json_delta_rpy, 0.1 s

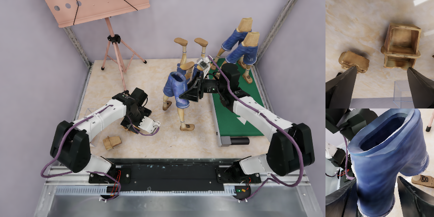R 298 -43 273, 15 99 -6, 86 -16 -48, 59. L 266 197 83, 12 -7 -99, -86 50 -14, 76. Camera -117 19 860, 50 3 -87, 0 -100 -4

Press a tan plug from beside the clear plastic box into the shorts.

{"right": {"position": {"x": -0.5, "y": 2.2, "z": -10.8}, "rotation": {"roll": -0.2, "pitch": -1.4, "yaw": -0.9}, "grip": 0.19}, "left": {"position": {"x": 0.1, "y": -0.5, "z": -0.1}, "rotation": {"roll": -0.3, "pitch": 0.1, "yaw": 0.1}}}
